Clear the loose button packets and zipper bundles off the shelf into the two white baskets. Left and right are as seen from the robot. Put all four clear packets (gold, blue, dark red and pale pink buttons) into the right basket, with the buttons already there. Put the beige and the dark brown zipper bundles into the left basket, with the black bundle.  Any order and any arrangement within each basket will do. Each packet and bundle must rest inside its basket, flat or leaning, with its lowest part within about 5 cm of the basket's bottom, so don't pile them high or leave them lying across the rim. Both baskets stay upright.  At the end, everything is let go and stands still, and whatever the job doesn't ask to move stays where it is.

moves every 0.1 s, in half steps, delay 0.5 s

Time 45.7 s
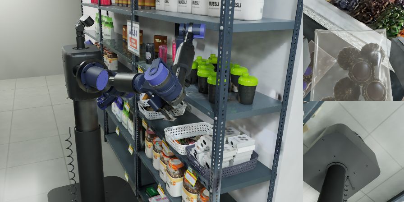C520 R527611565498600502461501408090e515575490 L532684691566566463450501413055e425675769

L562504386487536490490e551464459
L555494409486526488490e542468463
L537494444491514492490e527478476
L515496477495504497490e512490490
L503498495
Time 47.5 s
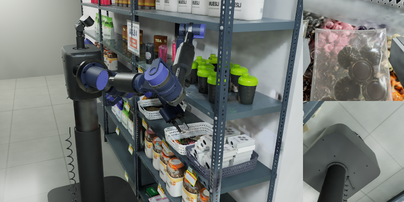C520 R527611565498600502461501408090e515575490 L550693660551562441424501435055e443662760

L503528495507500505490
L502528496508500507490e526472497
L502520496507500505490e527470504
L504512499
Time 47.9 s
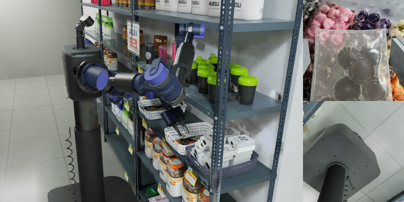C520 R527611565498600502461501408090e515575490 L550699659548568445424501435055e447658759

L503512500
L502506499501500502526
L500502500501502502526e508490504
L500498500500502500518e508492507
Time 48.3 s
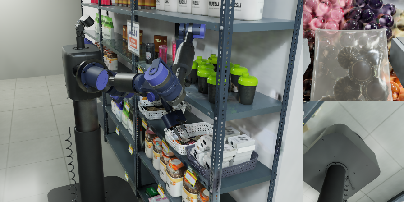C520 R527611565498600502461501408090e515575490 L550705657544573448424500435055e450654757

hold
hold
hold
L502488499499500498500
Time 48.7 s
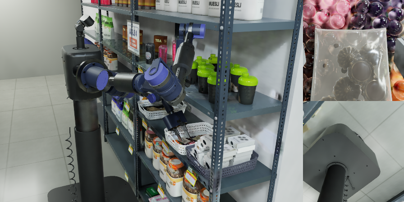C520 R527611565498600502461501408090e515575490 L550706656544574448423500436080e452653757

L502476499495500497500
L504446499486500488500
L506420501479500483500e494512556
L508428501477502480511e490514557
L511446504474504477511
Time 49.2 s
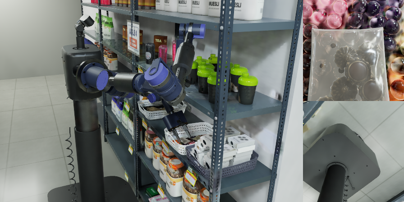C520 R527611565498600502461501408090e515575490 L550706657544573448423500436080e452652759

L507474505484502487500
L501498504
hold
hold
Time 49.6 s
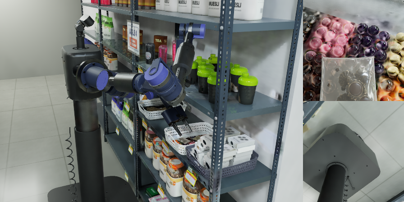C520 R527611565498600502461501408090e515575490 L552691656551560438423500436087e451655766

hold
L498498501e496504498
L493490508e485516497
L485484520497502500500e468534495
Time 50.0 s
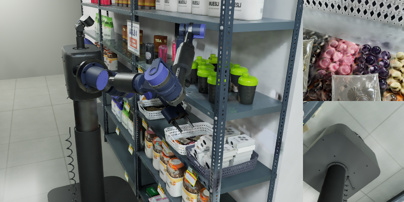C520 R527611565498600502461501408090e515575490 L553689657554553434422500437090e448658770

L482482538494502499500e449548494
L482486561493500498500e434558491
L484492585493498498500e424562489
L481508607494496499500e416562485
L476524627497494500500e411558482
L471540636498492501500e410552480
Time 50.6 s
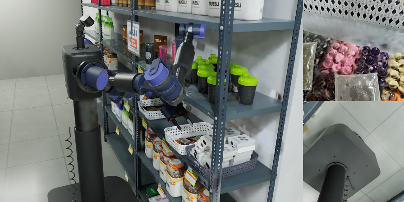C520 R527611565498600502461501408090e515575490 L551685661553551433422500438090e442663769

L465548636501492502500e415542481
L462552623503492503500e425532483
L467546596503494503500e442524485
L477530557e464514490
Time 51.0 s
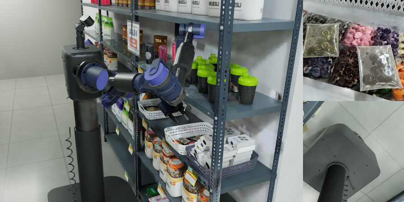C520 R527611565498600502461501408090e515575490 L547685683556548432423500437090e427675767

L490514523e485506497
L497504505
hold
hold
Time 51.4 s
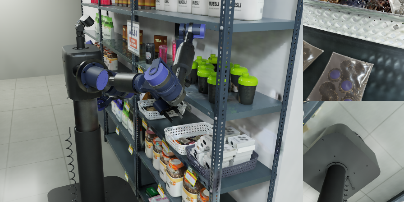C520 R527611565498600502461501408090e515575490 L540695707558549436426501433090e413682764

hold
hold
L506508495503508500495
L512516490505516503495
